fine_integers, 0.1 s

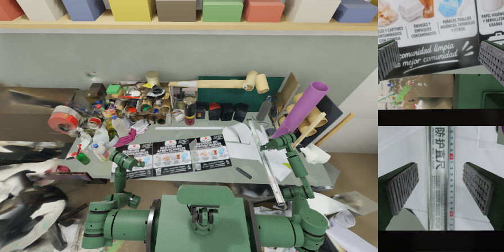R 584 -517 65, 33 3 -94, 10 -100 0, 53. L 390 432 111, 28 -2 -96, 2 -100 2, 85. Camera -90 38 1190, 62 3 -79, 4 -100 -1
58358,-51681,6526,-30788,-1529,-5206,5334,39042,43207,11055,30903,414,4438,8520

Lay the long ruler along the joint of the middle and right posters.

58724,-51352,4130,-30775,-1647,-5202,5632,39042,43207,11055,30903,414,4438,8520
